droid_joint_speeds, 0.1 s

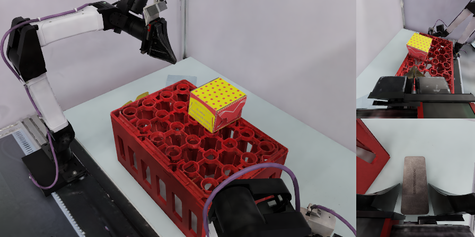R joints -28 103 26 42 -46 -25, 356 -368 26, 84 37 -39, 40 -92 -1, 85. L joints 0 85 83 -33 68 28, 347 156 337, 31 -93 -20, -94 -33 8, 0. Camera -179 -491 817, 49 58 -65, 77 -64 1

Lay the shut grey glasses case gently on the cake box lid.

[-0.02, 0.00, 0.00, -0.01, -0.01, -0.01, 0.00, 0.00, 0.01, 0.00, 0.00, 0.02, 0.02, 1.00]
